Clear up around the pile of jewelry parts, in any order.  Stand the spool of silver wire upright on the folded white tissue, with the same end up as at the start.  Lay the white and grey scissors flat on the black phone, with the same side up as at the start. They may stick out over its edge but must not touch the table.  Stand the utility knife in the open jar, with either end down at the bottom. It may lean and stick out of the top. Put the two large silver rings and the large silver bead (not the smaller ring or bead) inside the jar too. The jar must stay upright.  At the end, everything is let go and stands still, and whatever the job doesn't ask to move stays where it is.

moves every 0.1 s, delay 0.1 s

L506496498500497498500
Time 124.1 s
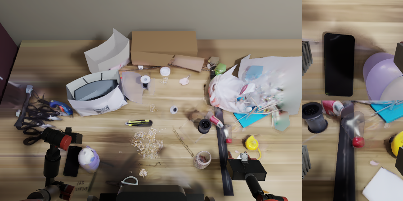C562 R604794338500561579600501499070e606777214 L403795353501597526600499498070e395779294

L512493494500494497500
L525484491502487493500
L536476488503481490500
L545475482503476487500
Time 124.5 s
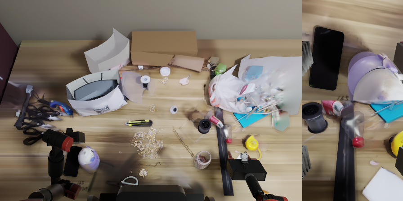C562 R604794338500561579600501499070e606777214 L410789351504596528598491516070e404779296

L551475478504472484500
L551492470499473486492
L548509464494475489492
L544523460492477491489
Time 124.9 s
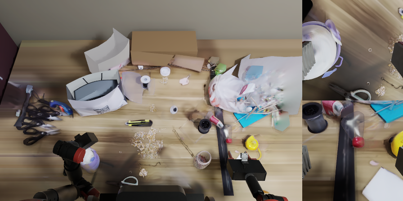C562 R604794338500561579600501499070e606777214 L430782341510594533579472554065e426779294

L538531461492478491492
L534540461489478494500e534508432
L529544462486480498500e530502436
L525547461484480499500
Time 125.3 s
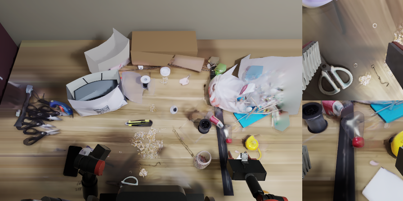C562 R604794338500561579600501499070e606777214 L446796326509597524552475582056e441782271

L523548464485481499500
L521545468486483499500
L520540470487484499500
L515528478491489499500e495501483
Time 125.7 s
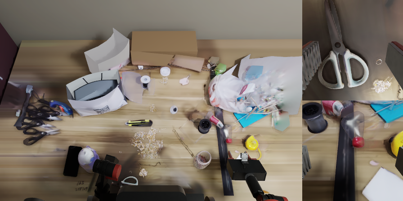C562 R604794338500561579600501499070e606777214 L455816312506600506524493597056e447781251

L509517485494494499500e488506493
L504507493
L502502497
L501501498
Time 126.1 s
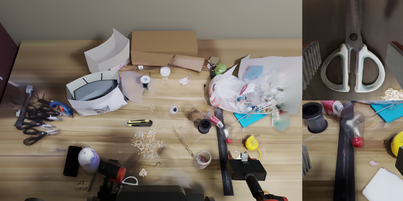C562 R604794338500561579600501499070e606777214 L458822307507600499515500599056e446781247

L502500498
L502500498
L501500498
hold
L499509500
L497517501500501500500
L497519501500501500482
L498519501500501500482e483507497
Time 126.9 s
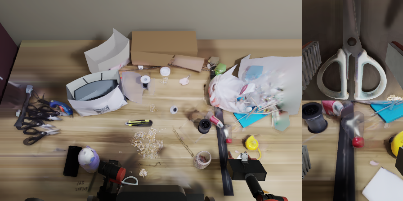C562 R604794338500561579600501499070e606777214 L458826308507600499516500599052e444782246

L499511500500500500490e486506500
L499503499
hold
hold
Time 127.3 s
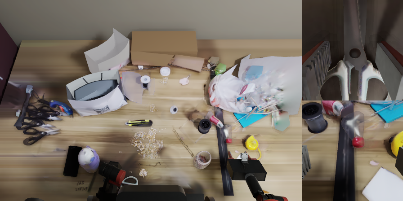C562 R604794338500561579600501499070e606777214 L457831307507600499517500599038e440784245

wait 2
L500501500
L500502500
L501502500
L501502500
L500502500e493503501
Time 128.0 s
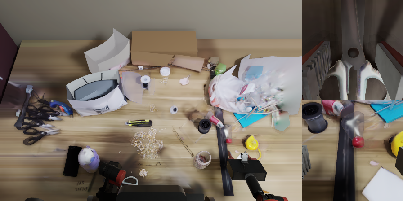C562 R604794338500561579600501499070e606777214 L457831308507600499517500599038e440784245

L499502500e491504502
L499502500
L500502500
L500502500
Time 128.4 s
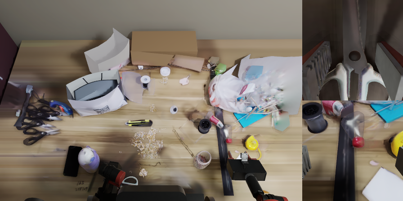C562 R604794338500561579600501499070e606777214 L457832308507600499516500599038e438785246

L500502500
L500502500
L500502500
L500502500
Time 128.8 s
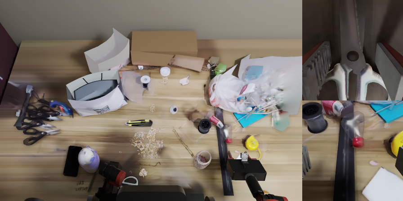C562 R604794338500561579600501499070e606777214 L457832308507600499517500599038e438785246

L500502500
L500502500
L500502500
L500502500
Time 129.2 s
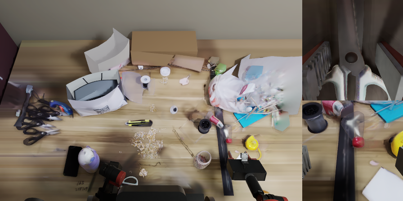C562 R604794338500561579600501499070e606777214 L457833308507600499517500599038e438785246

L500503500e494502500
L500503500e494502500
L500500500
L500500500
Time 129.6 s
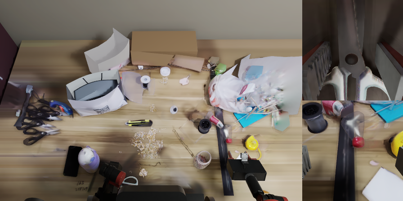C562 R604794338500561579600501499070e606777214 L457834308507600499516500599038e437785246

L500500499
L500499500
hold
L500499500500500500471
L500499500500500500471
L500500500500500500481
